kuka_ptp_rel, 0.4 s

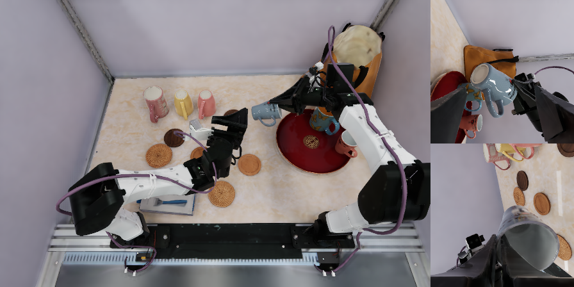R joints 2 87 73 -24 -48 58, 374 -146 265, 49 76 -41, -21 -36 -91, 7. L joints -63 88 49 36 -54 -84, 309 -32 257, 99 -15 -4, 2 -16 99, 86. Camera -107 17 855, 49 4 -87, 1 -100 -4

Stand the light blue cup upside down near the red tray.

R: PTP_REL {A1 2.68, A2 0.81, A3 -4.04, A4 15.69, A5 -0.16, A6 13.96}
R: GRIP(0.0)
L: PTP_REL {A1 -1.50, A2 1.97, A3 1.05, A4 3.33, A5 -3.12, A6 -1.56}
L: GRIP(87.2)
